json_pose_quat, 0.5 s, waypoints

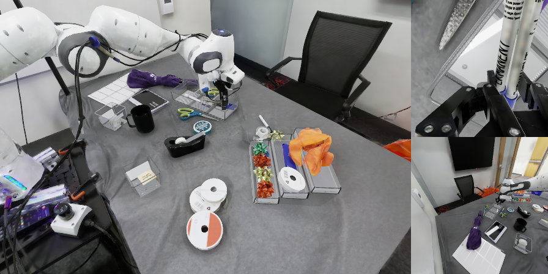R 808 -47 32, 10 9 -99, 53 84 13, 31. Camera 268 -724 632, 39 62 -68, 82 -57 -6
{"arm": {"position": [0.808, -0.047, 0.032], "rotation": [0.035, 0.277, 0.959, 0.058], "gripper": 0.031}}

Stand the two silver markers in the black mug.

{"arm": {"position": [0.796, -0.040, 0.075], "rotation": [0.032, 0.277, 0.959, 0.058], "gripper": 0.000}}
